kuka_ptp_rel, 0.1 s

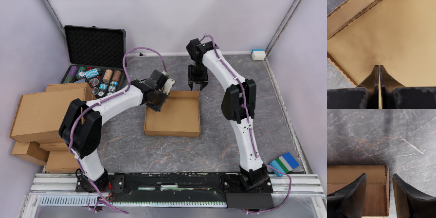R joints 21 141 136 -76 5 23, 444 -126 86, 17 -1 -99, -3 -100 1, 41. L joints -37 104 76 -35 -2 -2, 328 63 87, 37 -25 -89, -57 -82 -1, 0. Camera -110 12 852, 49 3 -87, 1 -100 -3

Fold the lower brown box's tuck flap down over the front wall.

R: GRIP(39.7)
L: PTP_REL {A1 -0.03, A2 0.01, A3 0.00, A4 -0.04, A5 -0.05, A6 0.06}
